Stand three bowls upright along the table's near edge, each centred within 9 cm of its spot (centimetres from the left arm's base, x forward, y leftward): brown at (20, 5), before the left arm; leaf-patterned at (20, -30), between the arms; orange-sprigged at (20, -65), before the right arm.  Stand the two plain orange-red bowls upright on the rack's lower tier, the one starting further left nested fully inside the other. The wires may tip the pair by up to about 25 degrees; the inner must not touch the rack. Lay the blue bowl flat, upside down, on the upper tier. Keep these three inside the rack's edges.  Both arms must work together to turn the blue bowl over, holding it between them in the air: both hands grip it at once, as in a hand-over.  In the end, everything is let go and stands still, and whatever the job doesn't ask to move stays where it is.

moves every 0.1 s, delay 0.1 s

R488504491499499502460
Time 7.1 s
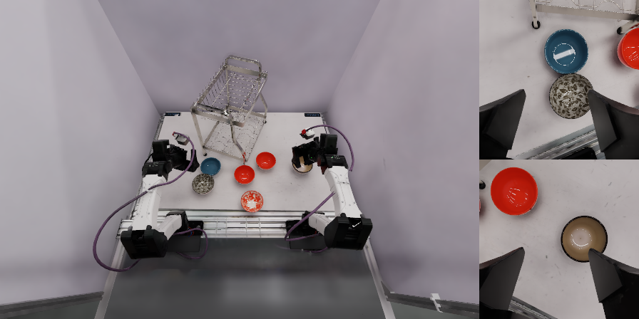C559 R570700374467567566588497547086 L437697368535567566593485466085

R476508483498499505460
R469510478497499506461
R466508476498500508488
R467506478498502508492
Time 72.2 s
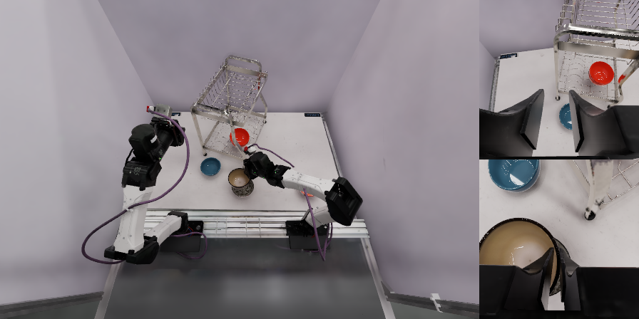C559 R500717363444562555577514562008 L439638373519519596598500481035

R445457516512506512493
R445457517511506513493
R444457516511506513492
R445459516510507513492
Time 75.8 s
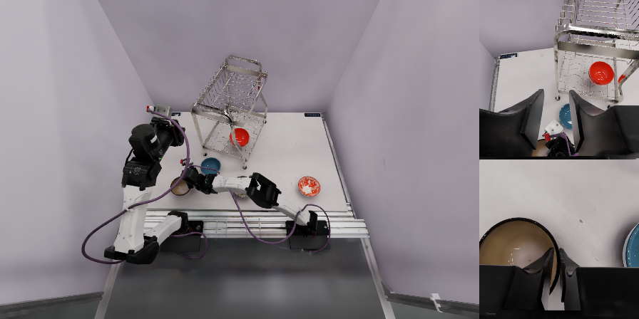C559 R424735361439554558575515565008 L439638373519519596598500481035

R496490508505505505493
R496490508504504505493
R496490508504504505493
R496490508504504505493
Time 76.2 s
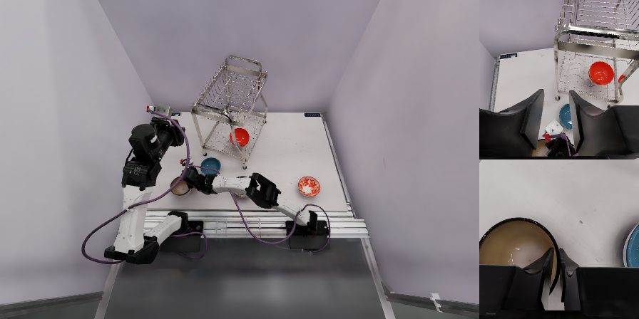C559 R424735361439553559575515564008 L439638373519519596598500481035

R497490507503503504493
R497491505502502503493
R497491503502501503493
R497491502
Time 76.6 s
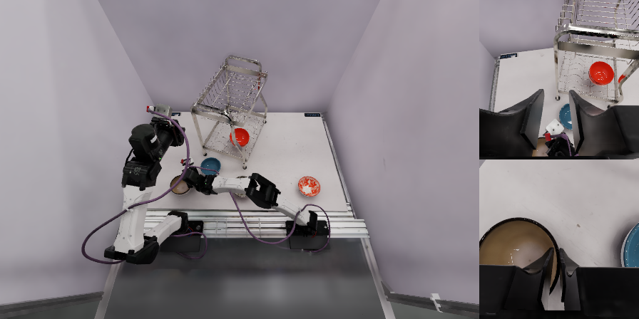C559 R424735363440551562577515562008 L439638373519519596598500481035

R497492501
R497492500
R498493500
R498494500
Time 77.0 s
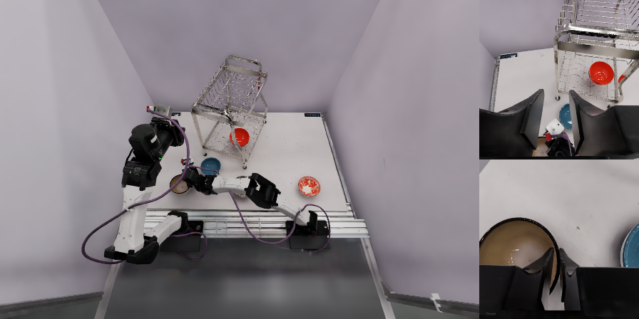C559 R424734363440550563577515562008 L439638373519519596598500481035

R499495500
R499495499
R499496499
R499496499
R500496499
R500496499
R500496499
R499496500
R499495500
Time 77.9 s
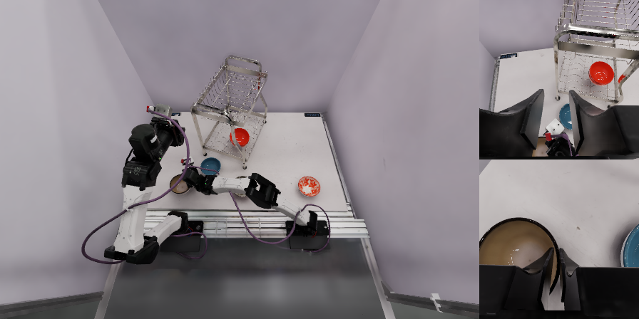C559 R424734363440550563577515562008 L439638373519519596598500481035

R499495500
R499495500500500500528
R499496500500500500528
R499496500500500500525
R501499499
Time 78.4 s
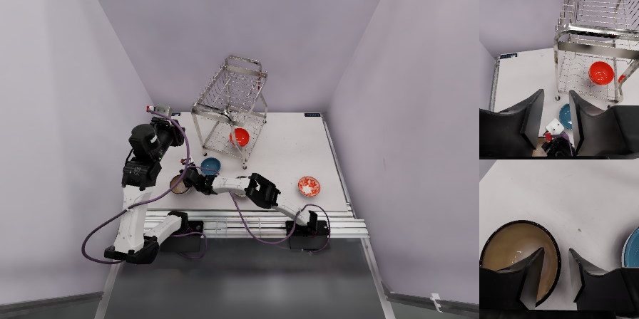C559 R423733363439548563577516562034 L439638373519519596598500481035

R502500499
R503502499
R503503498
R507485500499500497500
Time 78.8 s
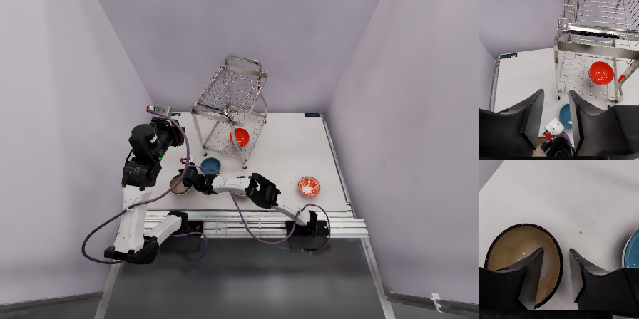C559 R422732364438547563576517562035 L439638373519519596598500481035

R510466503
R512447505
R513434508500499499500
R519452508502495492500
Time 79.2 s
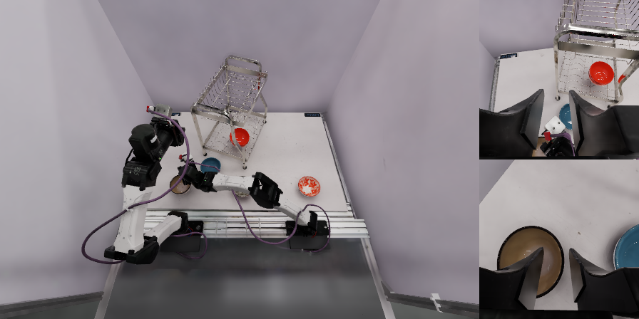C559 R423721363438548563576517562035 L439638373519519596598500481035

R526478511504492484500
R531515513506490475500
R531539514507489471500
R528547512507489471500
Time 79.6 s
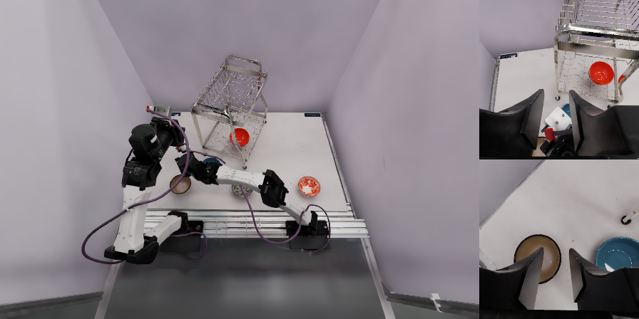C559 R428705365437547562573509568035 L439638373519519596598500481035

R525545509507489474500
R523544508506490476500
R519539507503493481500
R517532508503494484500
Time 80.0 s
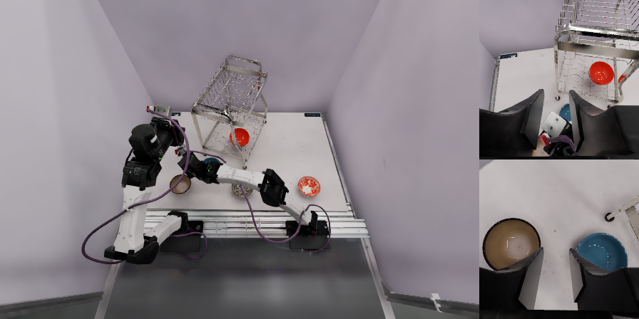C559 R433712366441554560566490574035 L439638373519519596598500481035

R516530508502495486500
R516532508502496486500
R517533507501496486500
R517532507501496486500
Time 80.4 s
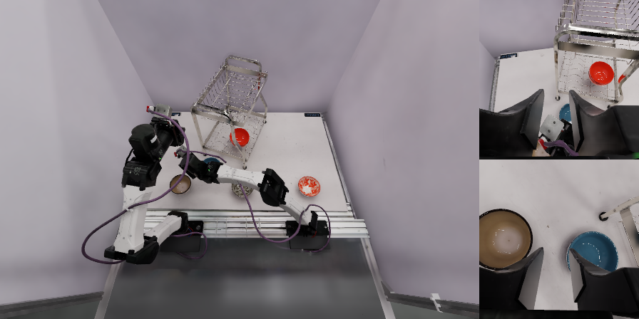C559 R435714367443557559562482577035 L439638373519519596598500481035

R517533507501496486500
R515530507501497489500
R513528506500498491500
R511526506499499492500
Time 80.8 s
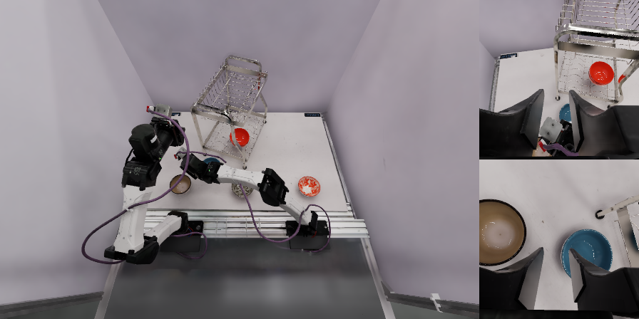C559 R437717367445559559558476578035 L439638373519519596598500481035

R509519506499500495500
R508518506499500495500
R508518506499500495500
R507517505499500496500
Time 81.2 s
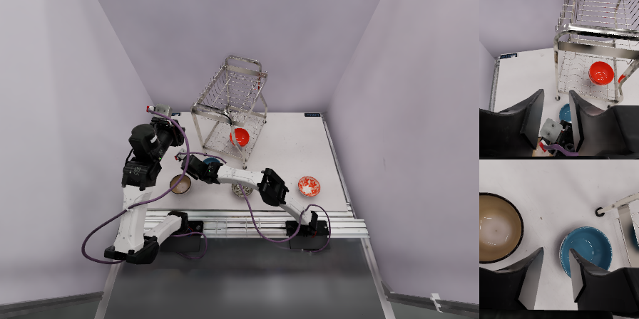C559 R438718368446560559557474578035 L439638373519519596598500481035

R506516503499500496500
R503513500
R499507499
R498505499
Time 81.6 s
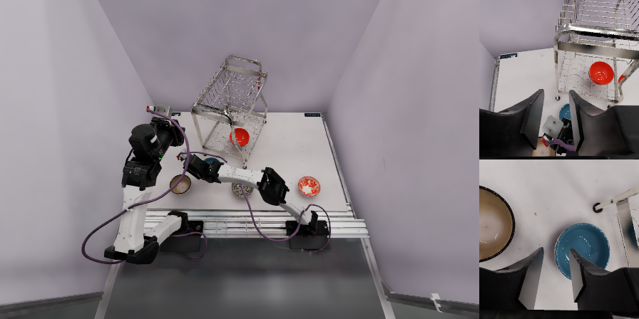C559 R440721369448562559556473578035 L439638373519519596598500481035

R499505499
R499505499
R499505499
R499505499
R499505499
R499505499
R499503499
hold
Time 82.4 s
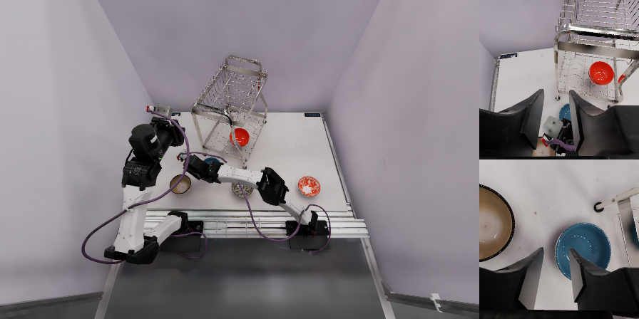C559 R440722369448563558556473578035 L439638373519519596598500481035

hold
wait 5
R501511503
R502521506
R503529507
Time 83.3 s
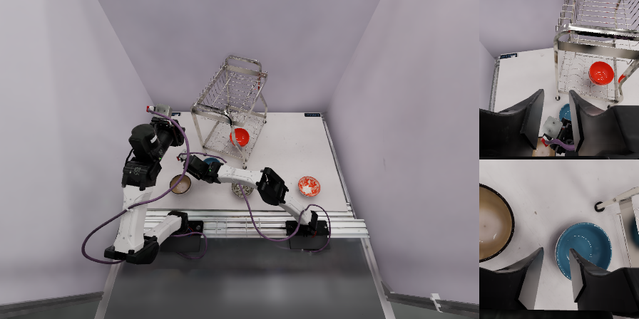C559 R440723369448563558556473578035 L439638373519519596598500481035

R503523506
R501518508
R501513510
R501513510
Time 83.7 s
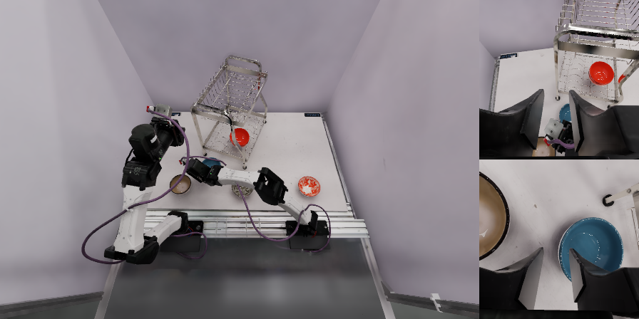C559 R441730369449564558555473579035 L439638373519519596598500481035

R502515509
R502515508
R502514507
R503512507
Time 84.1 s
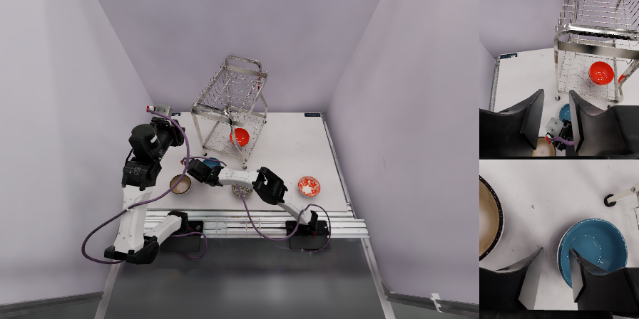C559 R441734370448563558556473579035 L439638373519519596598500481035

R503512507
R503510507
R502508506
R502506505
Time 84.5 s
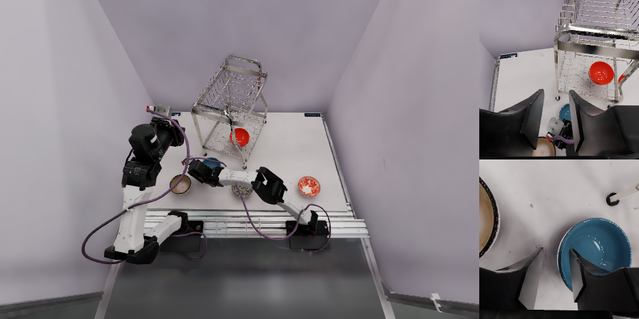C559 R441736371448563558556473579035 L439638373519519596598500481035

R503505505
R503504505
R503505505
R503503504
